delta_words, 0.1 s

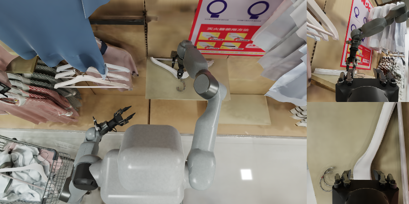R 169 1273 664, 0 100 1, 19 -1 98, 64. L -144 1218 386, 83 -25 50, 48 -14 -86, 55. Camera 1312, -1 94 34, 100 1 0

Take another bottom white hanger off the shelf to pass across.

R right 0 open 1 L right 53 down 3 near 22 tipaway 7 cw 10 tipleft 2 open 1
